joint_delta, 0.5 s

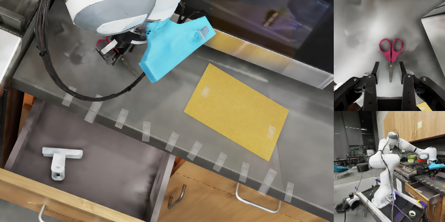R joints 49 51 -75 -128 74 128 -110, 496 -238 179, 13 -4 -99, 59 -80 11, 39. Camera 3 2 1008, 39 -33 -86, -13 -95 30

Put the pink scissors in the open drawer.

R491513516506507512519501
